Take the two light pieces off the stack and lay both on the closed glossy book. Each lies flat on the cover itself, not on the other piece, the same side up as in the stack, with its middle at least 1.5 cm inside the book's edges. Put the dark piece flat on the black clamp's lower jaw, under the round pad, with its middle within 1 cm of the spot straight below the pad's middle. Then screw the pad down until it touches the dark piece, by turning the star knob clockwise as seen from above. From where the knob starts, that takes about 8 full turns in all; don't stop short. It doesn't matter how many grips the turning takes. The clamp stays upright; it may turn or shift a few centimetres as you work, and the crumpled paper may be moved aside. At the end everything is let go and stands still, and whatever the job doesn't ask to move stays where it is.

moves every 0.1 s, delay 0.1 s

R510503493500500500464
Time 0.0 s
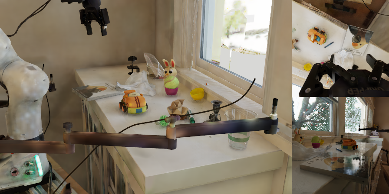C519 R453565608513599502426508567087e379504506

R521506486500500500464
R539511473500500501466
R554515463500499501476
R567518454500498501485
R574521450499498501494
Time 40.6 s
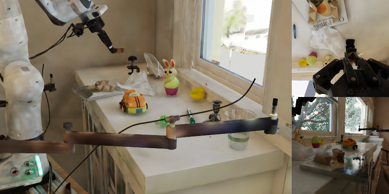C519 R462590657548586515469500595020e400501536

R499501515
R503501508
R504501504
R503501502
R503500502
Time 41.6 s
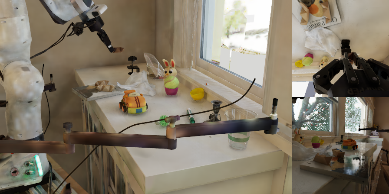C519 R461590662547587515470500595020e405502540

hold
R500513501
R500525501
R499546503500502500490
R497562504
R496569506501502501490
R494571508502501502490
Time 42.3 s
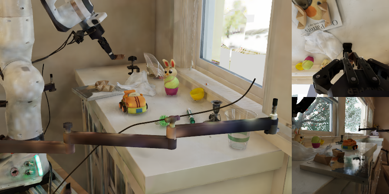C519 R462601662550586512473502596020e410503544

R495562508502500503490
R497554508502499503490
R500540507503498502490
R502529507503498502490
R500517507503498502490
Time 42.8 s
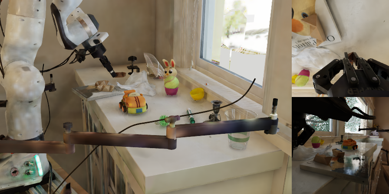C519 R463620663550586511475502597020e422508551

R498509506502498501490
R496504506
R495502505
R495502503
R496503502
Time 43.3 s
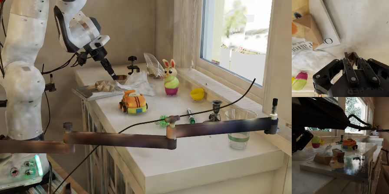C519 R464624664549586512474502597020e424509553

R497502502
R498502500
R498502499
R499501498
R499501497
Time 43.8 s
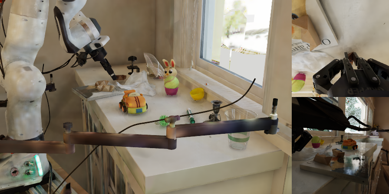C519 R463625665548586514473500596020e424509554

R499500498
R500499498
R500499498
R500498499
R500498499
R500498499
R500498499
R500498499
R500498499
hold
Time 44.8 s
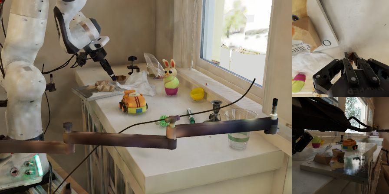C519 R463625665548587514473500596020e424509554

hold
R503500500
R507501501
R512501503
R516501505
R520500507
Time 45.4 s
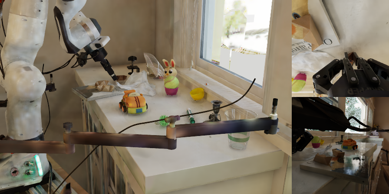C519 R464625664549586513473500596020e424509553

R522500510
R522501512
R522503513
R521505514499497502490
R521506514499497502490
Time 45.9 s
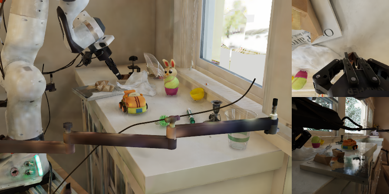C519 R470623664550586513475500597020e425510553

R519506514499497502490
R516507513499497502490
R513508512499497502490
R511508511499497501490
R509509510499497501490
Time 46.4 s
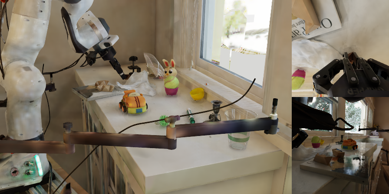C519 R474624666549586513475499597020e427511554

R507509510499497502490
R506508509499498502490
R506508509
R505507508
R505507508
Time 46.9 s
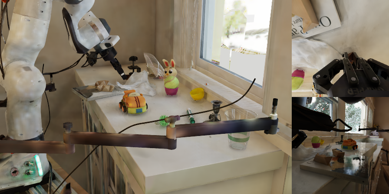C519 R475624666549586513475499597020e428511555

R505507507
R504505505
R503503503
hold
hold
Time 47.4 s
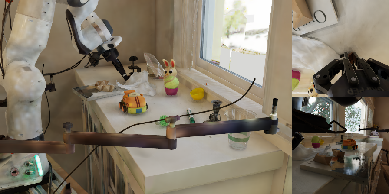C519 R477626669548587514473499596020e430513557

R498500498
R497500498
R497500498500500500516
R497500497500500500516
R498500497500500500516
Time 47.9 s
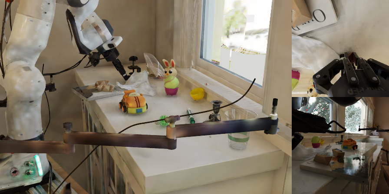C519 R477626669548587514473499596023e431513557

R499500497500500500510
R500499497
R500499498
R500498498
R500498499
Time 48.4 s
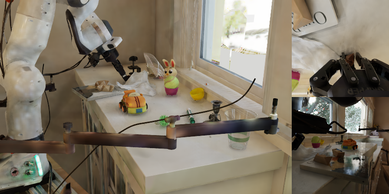C519 R476626668547587514473500596036e431513557

R500498499
R500498499
R500498499
R500498499
R494498498
R487498496
R483499495
R481499494
R486499496
R491499497
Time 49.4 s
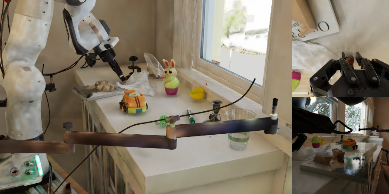C519 R472626667548587514471501596036e429512556

R495499499
R497500501
R497500502
R497500502
R498500502
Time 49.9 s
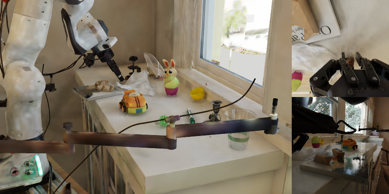C519 R471626666548587514472500596036e428511555

R498500501
hold
hold
hold
hold
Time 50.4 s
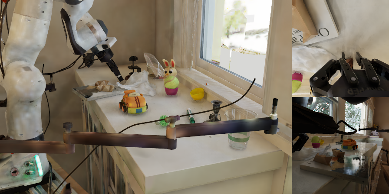C519 R470626667548587514473499596036e428511555

hold
hold
hold
hold
R508500503
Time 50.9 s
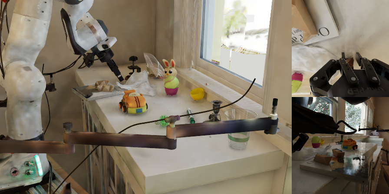C519 R471626667548587514473499596036e428511555

R517500506
R521500507
R521500510
R515502510
R509504510
R505506510498497501500
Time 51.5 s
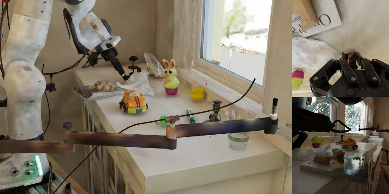C519 R476625666549586514475499597036e428512555

R503507509498497501500
R503507509498498501500
R503506508
R502504506
R501502503
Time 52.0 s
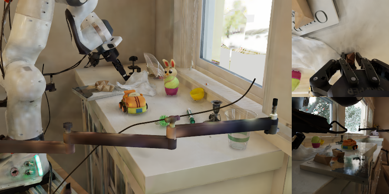C519 R477626668548587514473499596036e430513556

hold
R500498498
R500497497
R500497497
R500498497
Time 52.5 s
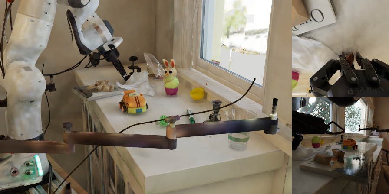C519 R477627669547587513473500596036e431514558

R501498497
R501498498
R501498498
R501498498
R501498498
R501498498
R501498498
R500499498
R500500498
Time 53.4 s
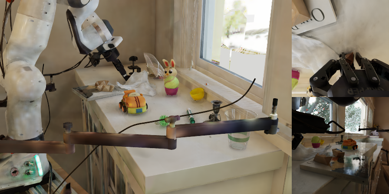C519 R477626669548587513473500596036e431514557

R500501498
R500501498
R500501498
R500501498
R500500499501500500464
R500500499501500500464
R500500500501500500466
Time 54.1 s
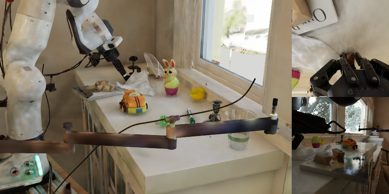C519 R477626669548587513473501596034e431514557

R499500501501500501476
R499500502501500501479
R499500502501500501479
R499500502501499501479
R499500502
R499501502
hold
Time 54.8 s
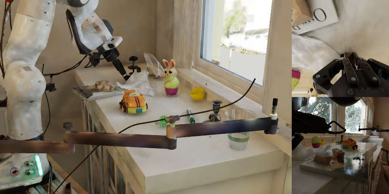C519 R477626669548587513473500596020e431513557

hold
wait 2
R500499500
hold
R501498498500497500490
R501498497499495500490
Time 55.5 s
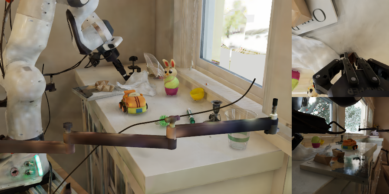C519 R477626669548587514473499596020e431513557

R502498495499492500490
R503499494499491500490
R503499495499492499490
R502498495499493499490
R502499496499495499490
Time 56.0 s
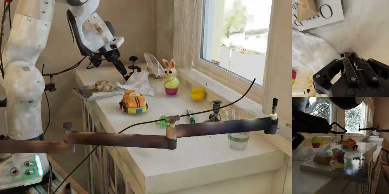C519 R478626668546587518466498594020e431512555

R501500497499496499490
R501500498499497499490
R501500499499498499490
hold
hold
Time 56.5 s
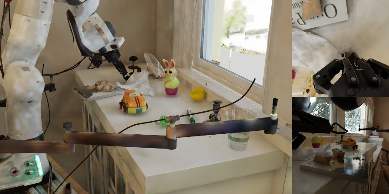C519 R478626667546587519464498593020e430512554

R501500499499498499515
R501500500499499499515
R501499500499499499515
R501499500500500500508
hold
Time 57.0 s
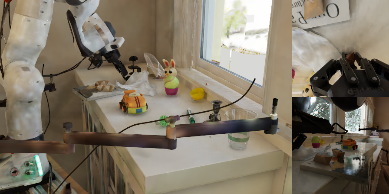C519 R478626667546587519462500593034e430512554

hold
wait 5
R492500498
R486501495
R481501493
R479501491
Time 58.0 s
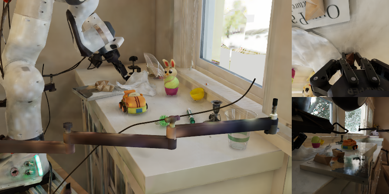C519 R477626667546587519461500592034e430512554

R484500493
R489499495
R493499497
R494500499
R495500499
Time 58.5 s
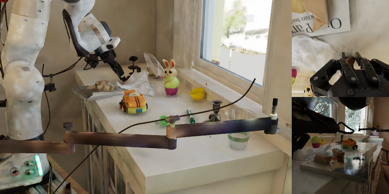C519 R473626665546587519460501592034e427510553

R495501500
R495500500
R496500500
hold
hold
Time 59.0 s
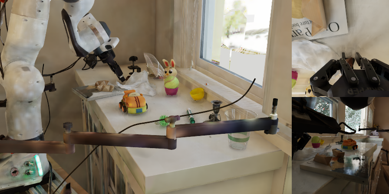C519 R472626665546587519462499593034e427510553

hold
R502500499
R502501500
hold
hold
hold
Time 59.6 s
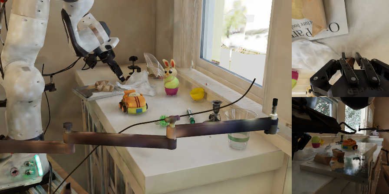C519 R472626665546587519463499593034e427510552

hold
R497488499499499500540
R493475498500499500540
R491453497499496500539
R490436495498492499530
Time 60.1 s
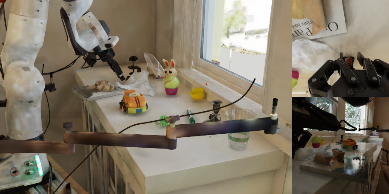C519 R471623665545587519463498593049e425509551

R492443493496480501522
R497457490496472500513
R500474490495466502500
R503484491495463502500
R502489493494462502500
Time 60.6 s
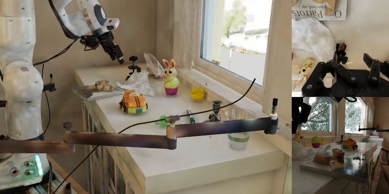C519 R468605666537589527444498583075e414503543

R500490496494460501500
R499490497494458501500
R498490499495460501500
R500490499493455501500
R500491499492460501500
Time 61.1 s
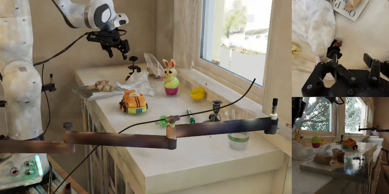C519 R468600664517591537410499544075e411502540

R501488501491453501500
R500490503492461502500
R502490506491451502500
R504490507489440501500
R509491510488430500500
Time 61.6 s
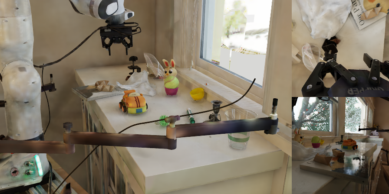C519 R468596662503595532400503500075e412502540

R515490512488426499500
R521494514489424496500
R523497516490423495500
R524501518492423494500
R525502518494423493500
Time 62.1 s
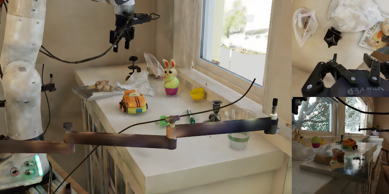C519 R472591663490599509447503415075e427509549

R530504518496424492500
R533506517498425492500
R533506516499442494500
R531507514499459497500
R524506509498476500500
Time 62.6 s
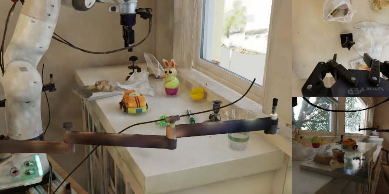C519 R481592669500600501531501405075e436516556

R516504505498486501500
R510503503498492502500
R507503502498495502500
R507503500498497502500
R507503500498497501500
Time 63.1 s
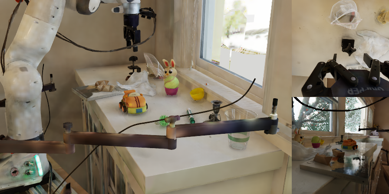C519 R484592670501600501545500411075e439518558

R507503500
R505503501
R503501500
hold
R500499498
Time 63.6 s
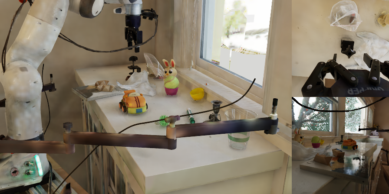C519 R486594671500600500547500412075e441520560

R499498498
R499499498
R499500498
R499500498
R500500498
R500500498
R500500498
R500500498
R500500498
R500500498
R499500498
R500500498
hold
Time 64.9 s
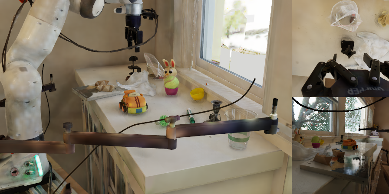C519 R485593671500600500547500412075e441520559

hold
hold
hold
hold
hold
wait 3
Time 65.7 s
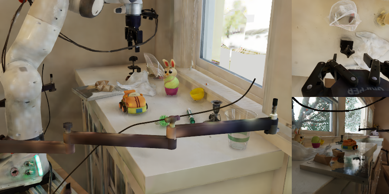C519 R486593670500600499547499412075e441520559

hold
R499505500501517500500
R499510499501533500500
R498512500501547500500
R496513502501553501500
R495515503502551501500
R494517504502547501500
